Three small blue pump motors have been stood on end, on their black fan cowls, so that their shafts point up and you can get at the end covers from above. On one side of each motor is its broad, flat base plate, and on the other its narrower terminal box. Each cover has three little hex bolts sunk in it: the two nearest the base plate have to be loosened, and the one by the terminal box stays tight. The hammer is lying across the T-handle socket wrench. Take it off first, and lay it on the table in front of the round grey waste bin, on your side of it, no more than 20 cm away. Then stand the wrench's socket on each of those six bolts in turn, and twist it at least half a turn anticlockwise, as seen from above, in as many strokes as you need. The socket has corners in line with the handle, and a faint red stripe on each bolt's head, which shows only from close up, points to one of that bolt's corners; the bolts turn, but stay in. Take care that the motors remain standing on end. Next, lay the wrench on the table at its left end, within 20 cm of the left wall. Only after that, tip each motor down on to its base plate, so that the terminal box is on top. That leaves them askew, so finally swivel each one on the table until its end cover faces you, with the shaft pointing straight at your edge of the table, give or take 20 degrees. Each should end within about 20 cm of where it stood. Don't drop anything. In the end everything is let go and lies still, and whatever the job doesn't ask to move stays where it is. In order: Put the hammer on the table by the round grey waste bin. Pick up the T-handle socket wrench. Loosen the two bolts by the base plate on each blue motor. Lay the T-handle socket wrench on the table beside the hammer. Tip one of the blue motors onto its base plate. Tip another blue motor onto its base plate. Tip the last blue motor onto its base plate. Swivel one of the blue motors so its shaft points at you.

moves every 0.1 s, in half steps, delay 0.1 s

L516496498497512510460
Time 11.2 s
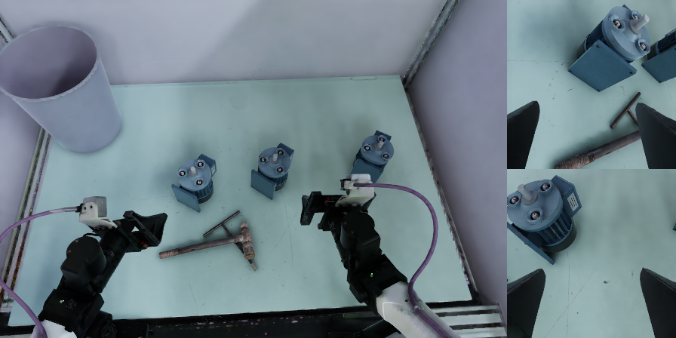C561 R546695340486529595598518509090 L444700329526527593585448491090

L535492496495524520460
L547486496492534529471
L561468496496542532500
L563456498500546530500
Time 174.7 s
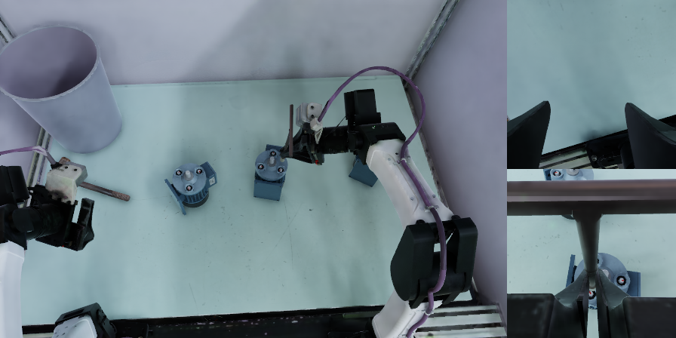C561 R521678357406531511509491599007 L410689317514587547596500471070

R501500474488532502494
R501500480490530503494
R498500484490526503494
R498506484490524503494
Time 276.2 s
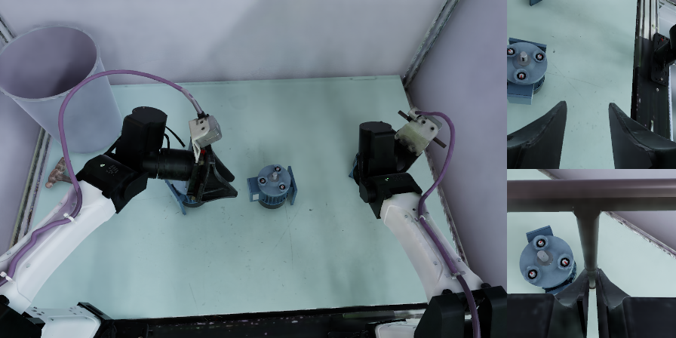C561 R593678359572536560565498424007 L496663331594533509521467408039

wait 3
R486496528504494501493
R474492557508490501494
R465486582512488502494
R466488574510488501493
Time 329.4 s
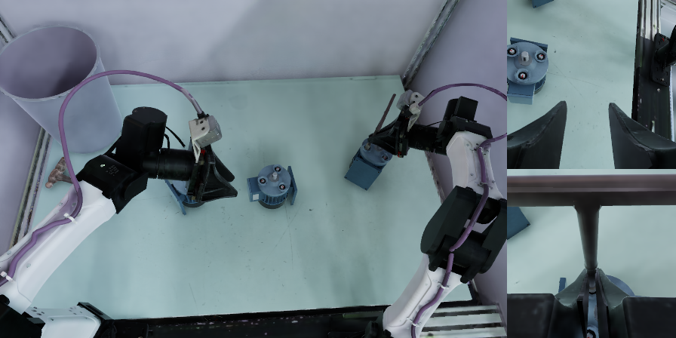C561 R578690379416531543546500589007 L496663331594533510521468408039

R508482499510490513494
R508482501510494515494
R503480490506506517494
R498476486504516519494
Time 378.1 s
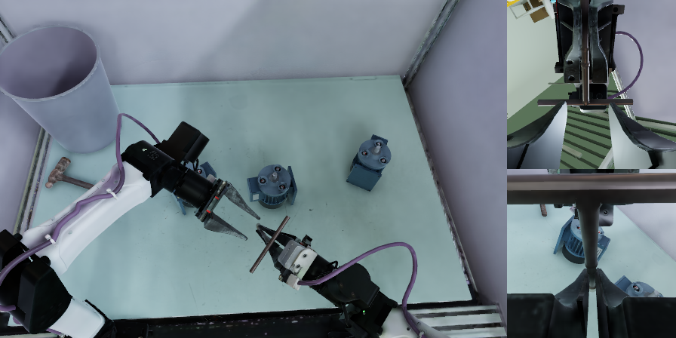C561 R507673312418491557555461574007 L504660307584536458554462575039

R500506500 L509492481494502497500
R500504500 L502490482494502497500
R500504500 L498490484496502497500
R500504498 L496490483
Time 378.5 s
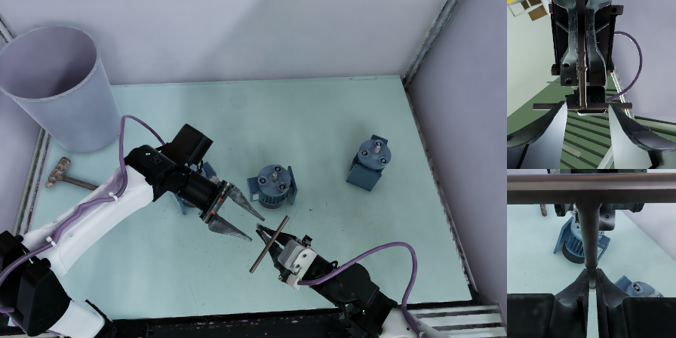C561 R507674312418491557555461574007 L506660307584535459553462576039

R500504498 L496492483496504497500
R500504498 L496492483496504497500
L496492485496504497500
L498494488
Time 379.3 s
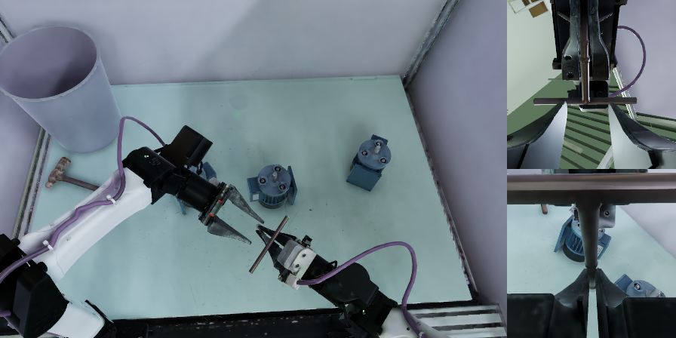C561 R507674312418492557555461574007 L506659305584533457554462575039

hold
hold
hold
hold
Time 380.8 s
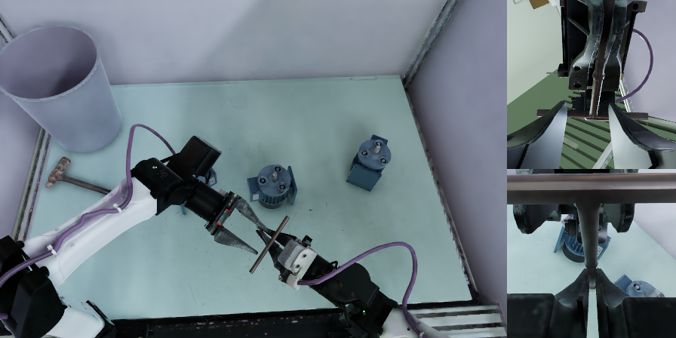C561 R507674312418492557555461574007 L509661300583532453556466576039

L519506507510494499500
L515506510510494499500
L510504513510494499500
L508504515510494499500
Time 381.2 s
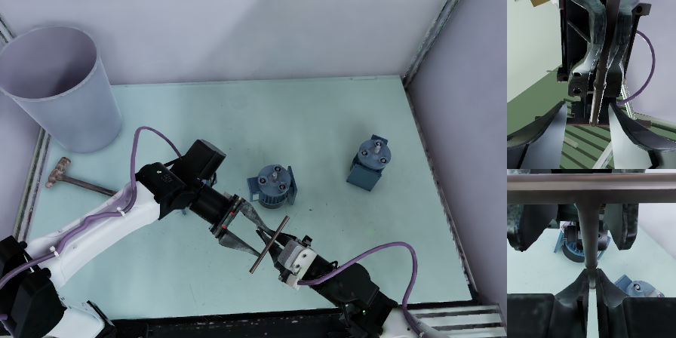C561 R507674312418492557555461574007 L511661299583531453556466576039

L506504513510494499500
L506504513510494501460
L505504511510494501460
L503502508506496501475
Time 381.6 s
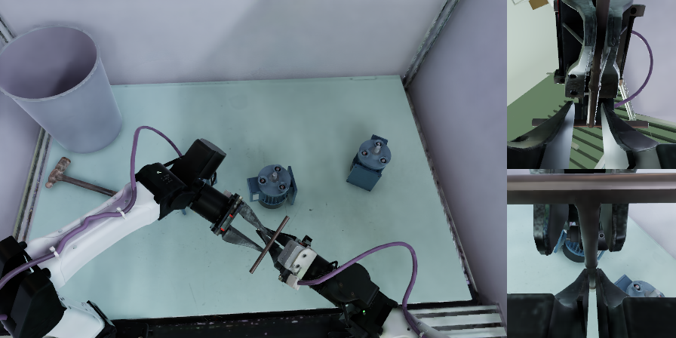C561 R507674311417493555553462575007 L511661300583532455555463575007

R503498506 L501502506504496503494
R503500506 L501504506502498502494
R503500504 L501504506502498502494
R501500504 L501504506
R501500504 L501504506
R501500504 L501504506
L501502504
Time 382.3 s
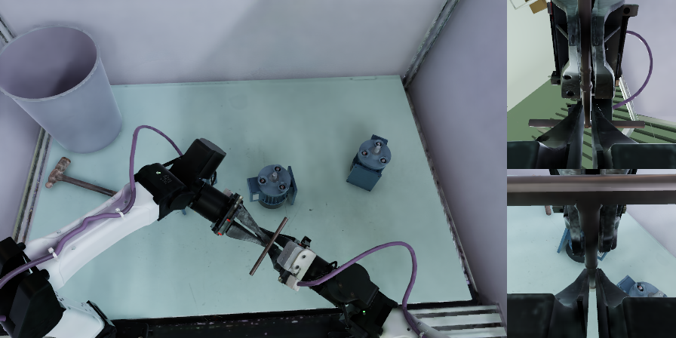C561 R507674311417492555554462575007 L512661300584533456554463575007

L501502504
hold
hold
R500498500500500500534
R500498500500500500534
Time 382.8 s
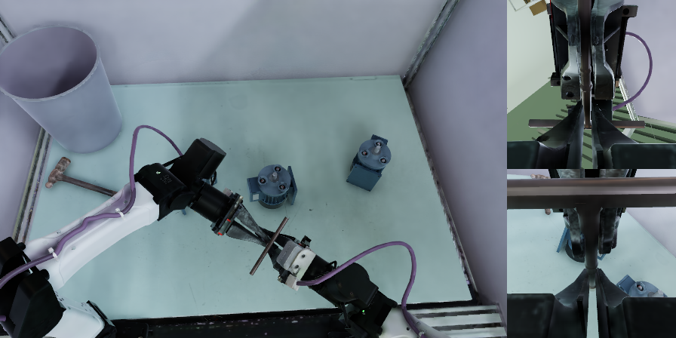C561 R507674312417492556554462575009 L512662301584534457554462575007

R500498500500500500529
R500504498 L501492496
R500506498 L501490496497504496494
R500506498 L501490496497504494494
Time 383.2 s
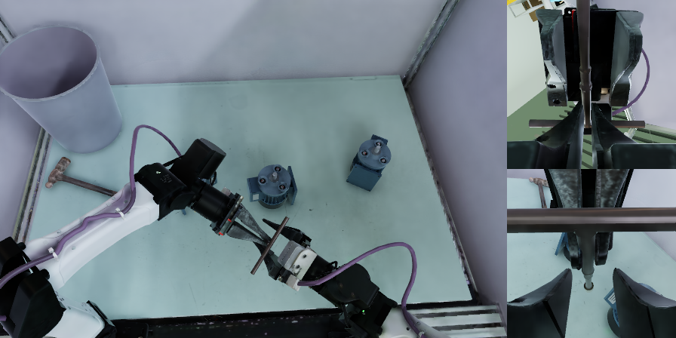C561 R507673312418491556555461574040 L512663301583536458554463576007

R500506500 L499490496497502494494
R500506498 L499490494497502494494
R500506498 L499492494497504494494
R500506498 L499494496499504496494
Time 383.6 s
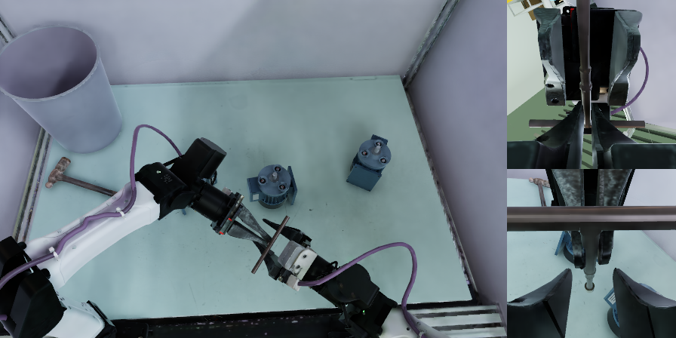C561 R507673312418491556555461574040 L512662301584535458554463576007

R500506500 L499496496
R498506500
hold
hold
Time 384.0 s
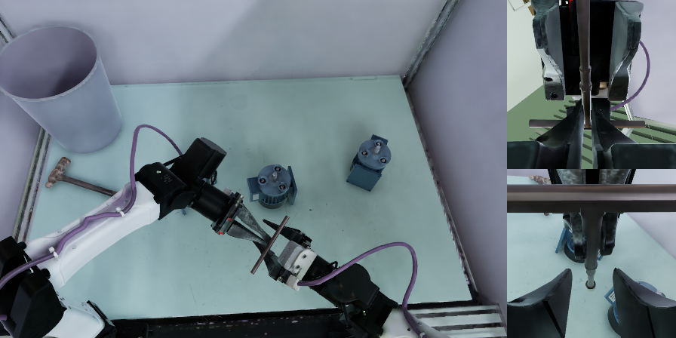C561 R507674311418492556555462574040 L512661301584533456554464576007

L476494511
L453488522
L432486529506500503494
L419490530509500505494
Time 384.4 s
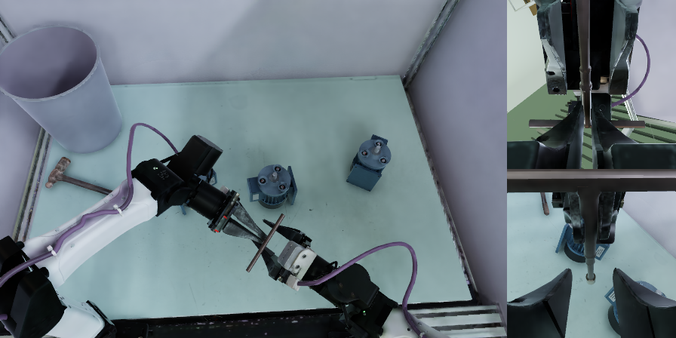C561 R507674312418492556554462575040 L507660304584533458553461576007

L411508515515502512494
L405524502518504516494
L428526493514504516494
R498498512497500490528 L427536490519504521494
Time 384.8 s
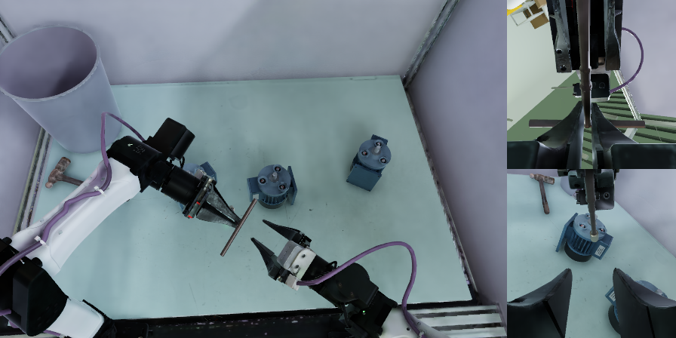C561 R507674312418493556554462575040 L495660309585538463552456573007

R497498526495498477528 L423542490527504526494
R496498530494498471521 L422542492527504526494
R496498534492498467500 L412546495533502528494
R494510528489494462500 L409546488535502529494
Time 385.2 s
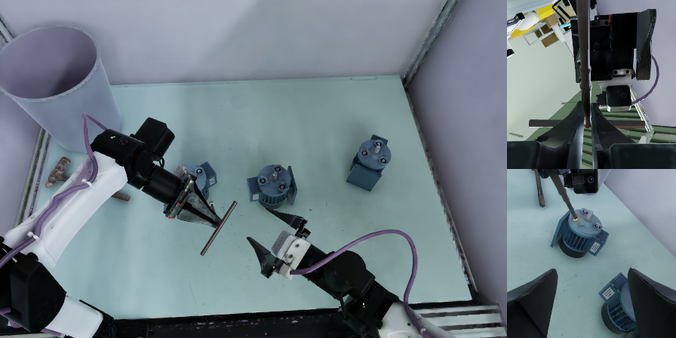C561 R506672316418501557552458575067 L486665311582547468555452568007

R495518526489494460500 L412544482533502528494
R498518528487494460500 L406550480532502530494
R500518528487494458500 L404556481530504532494
R501516524489494460500 L409556484526504532494
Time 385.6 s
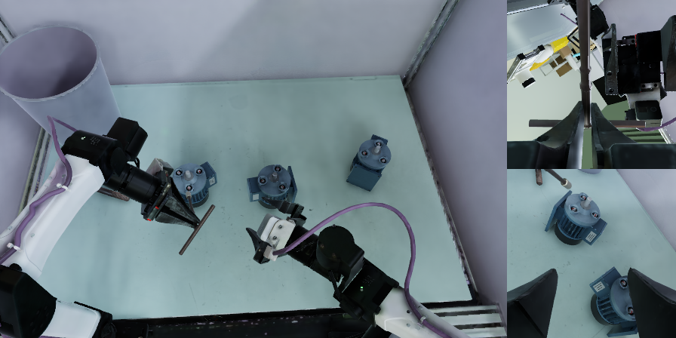C561 R505673321419519556543454578067 L474669313579559480557444560007

R501514526489494460500 L405556486528504532494
R503516525487494460500 L403558483528504532494
R503516525489494462500 L410554482526504532494
R505516527487494462500 L408554482526504532494
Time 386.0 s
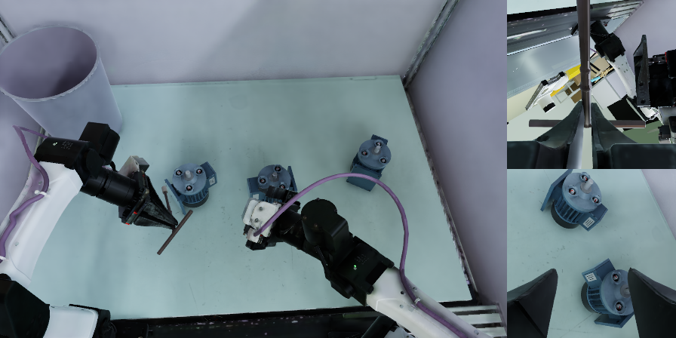C561 R504673327423536554533450580067 L462675315573568492561441553007

R507520525487494460500 L405556484526506532494
R507518525487494464500 L409554484524506531494
R507522525485492464500 L405556486522508533494
R511526526483492463500 L405556486520512535494
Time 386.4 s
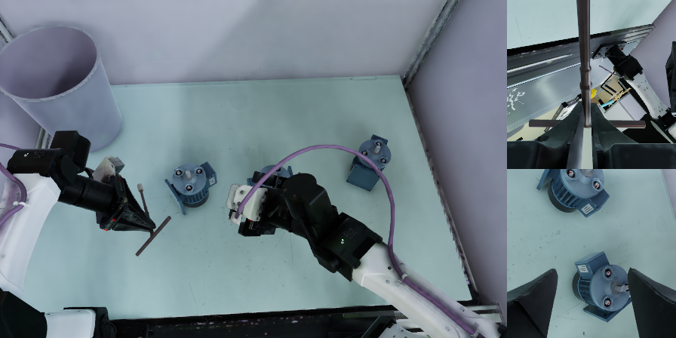C561 R503675331430551549523450584067 L450681315566575503566440545007

R509526525482492465500 L407556486518514535494
R509532523480490467500 L403558487511516536494
R509538521478488469500 L403558487509518538494
R509538521478486469500 L401558487505520537494
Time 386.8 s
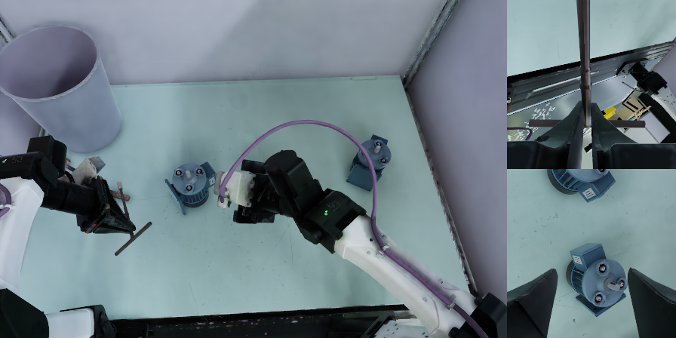C561 R502679337438565543512454588067 L438686316557581510574444537007

R509540521476486471500 L399562487499520538494
R508540517476484471500 L397564486495522540494
R508540517473484472500 L395564486493524539494
R509528505481488479500 L421548484492520531494
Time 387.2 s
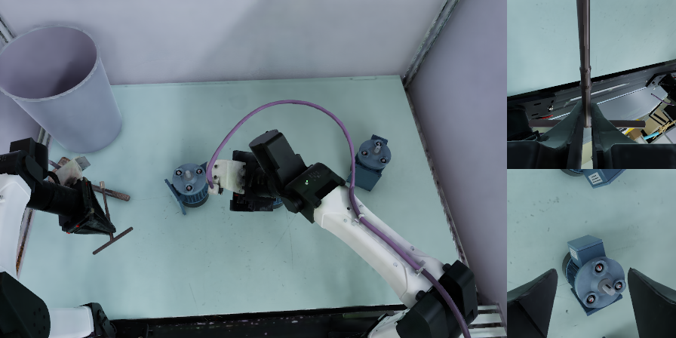C561 R502684343446577534502461592067 L425693318547588509583453531007

R509528505479488479500 L419544485492520533494
R512528504479488479500 L415542487493520535494
R506528515477486477500 L401546489493520537494
R511528508480490481500 L417536489492514531494
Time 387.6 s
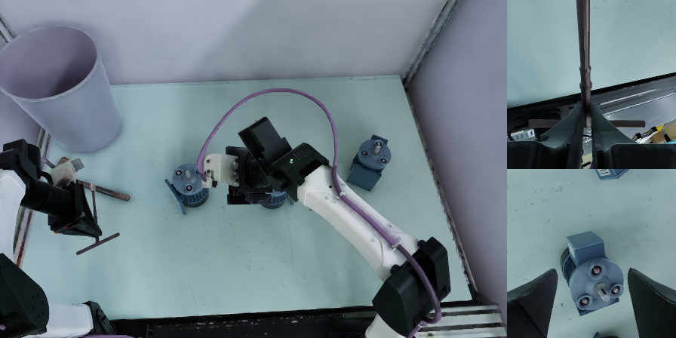C561 R501688347453584526494467594067 L415699318537593506589462525007

R516536500476490481500 L415536489492516533494
R516538498475490479500 L411536490491518535494
R511538508475490479500 L398540491493520537494
R512532504478492483500 L414530491492516531494
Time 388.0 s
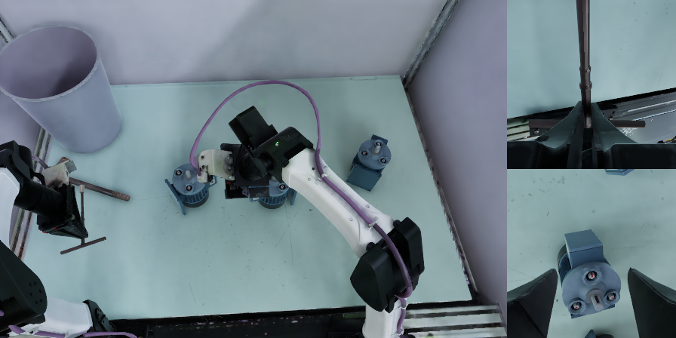C561 R500692351460590518487475596067 L405705319528596504594472520007

R519544494476494481500 L412532493492516533494
R521546491474494480500 L410536492491518535494
R516544500476494481500 L404538491491516535494
R518538498480496483500 L406546492491516535494
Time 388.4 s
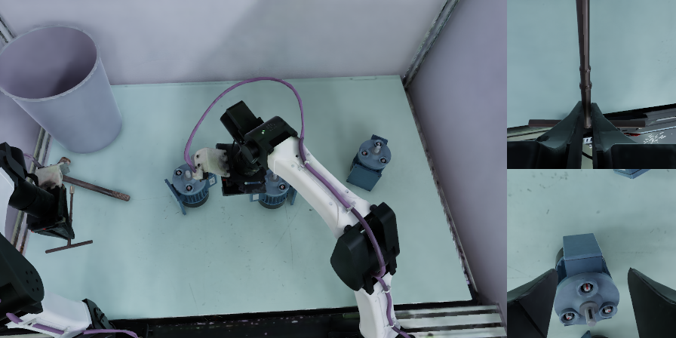C561 R499699353466594510482484597067 L395710320518598504597482514007

R524526489483498488500 L417548489490514533494
R526508483487500490500 L431548485490514529494
R522494487493500495500 L446542479487510522494
R519492490494500497500 L459540474486508518494
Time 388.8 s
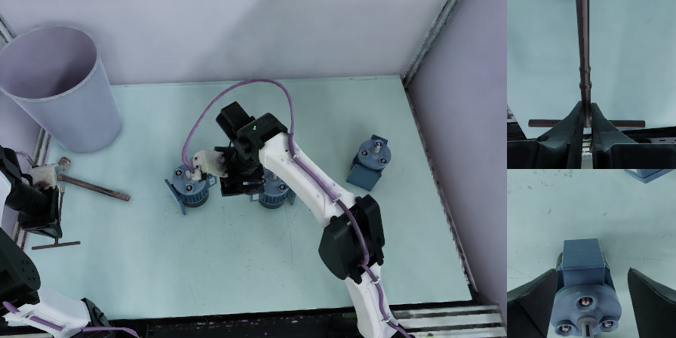C561 R500703352470595504481489598067 L386716322509600505599491508007

R517494490494500497500 L467536475486506516494
R517494492 L473536472486504514494
R511494493 L478532471486502512494
R503494494 L478528471486502512494
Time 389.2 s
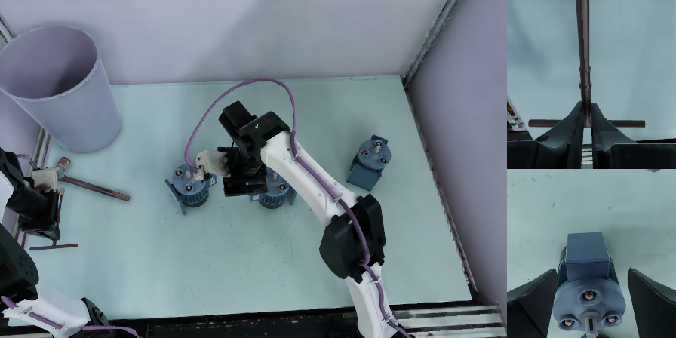C561 R503703352472596502481492598067 L384720323506600505600494507007

R498494498 L480528471486502512494
R496492499 L480528471484502512494
R494492499 L482528469485502510494
R494494499 L482520469485500510494
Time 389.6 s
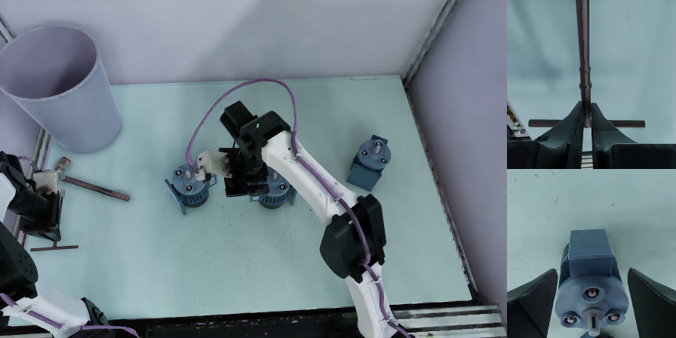C561 R503703352472596502481493598067 L383723323505600505600495506007

R494496499 L484514470485500510494
R496496499 L486510468485500510494
R496496499 L488508468485500510494
R496496499 L488508468485500508494
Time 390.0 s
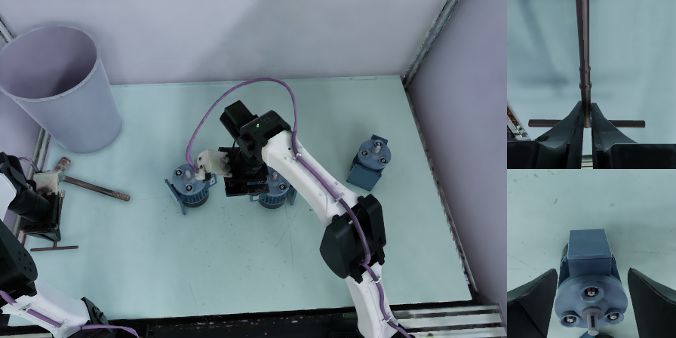C561 R503703352472596502481493598067 L382724323504600506600496506007

R496496499 L490508466485500508494
R496496499 L490508470485500506494
R498496500 L493506475487500504494
L494502483492500503494
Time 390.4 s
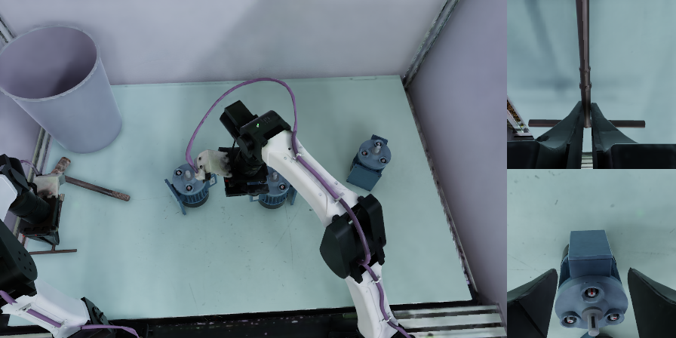C561 R503703351472596502481493598067 L381725321501600501600499506007

L499498490
L501498494
L503498496
L504498499
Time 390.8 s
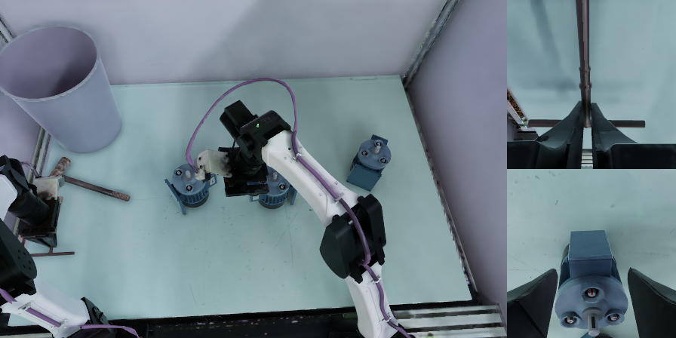C561 R503703351472596502481493598067 L380725320500600499600500506007

L504498499
hold
hold
hold
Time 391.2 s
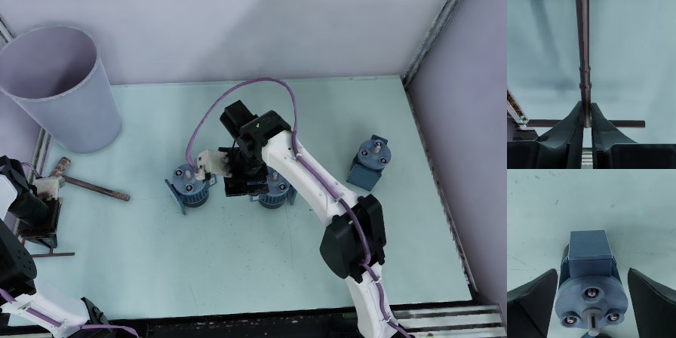C561 R503702351472596502481493598067 L380725319500600498600500506007

hold
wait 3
L502504502
L502510502
L501512504
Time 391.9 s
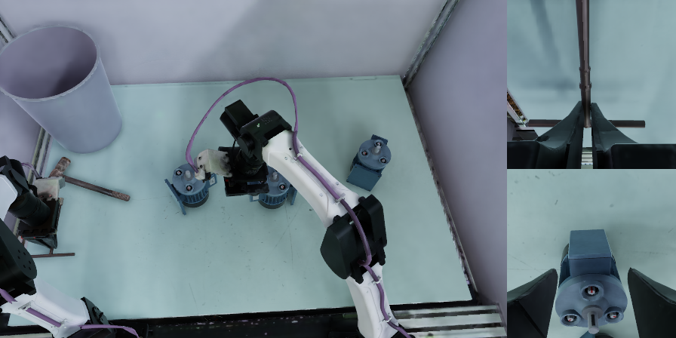C561 R503702351471596502481492598067 L381726318500600498600500506007

L499514506
L497518510
L497518510
L496522512
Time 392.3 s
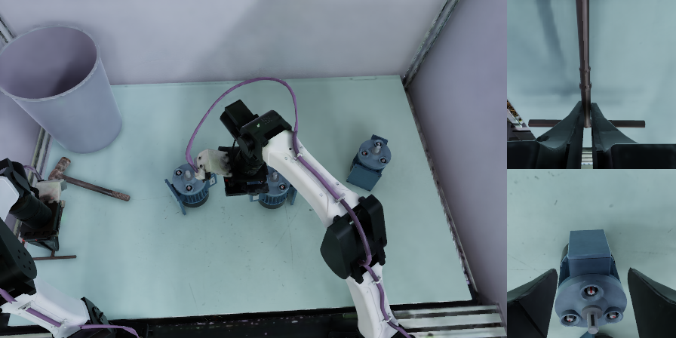C561 R502702352471596502481492598067 L381727318501600497600499506007

L496524512
L496522512
L496524512
L496526512
